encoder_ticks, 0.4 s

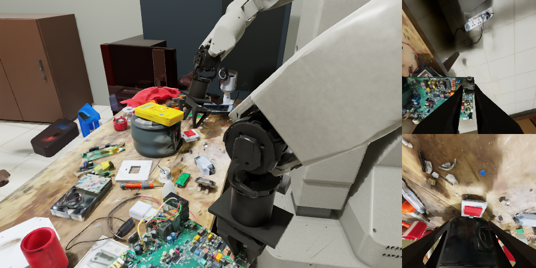R joints -59 -38 95 108 72 42 51, 462 4 62, 25 18 -95, -62 78 -1, 74. L joints -1 104 -47 -118 -13 -1 41, 287 507 88, 0 1 -100, -87 50 1, 22. Camera 323 773 451, 11 -86 -49, -99 -13 0
1372,1617,3130,3282,2869,2522,2633,74,2033,3233,1516,705,1896,2034,2518,22

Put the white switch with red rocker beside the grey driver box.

1376,1616,3132,3283,2868,2525,2626,74,2033,3233,1516,705,1896,2034,2518,0
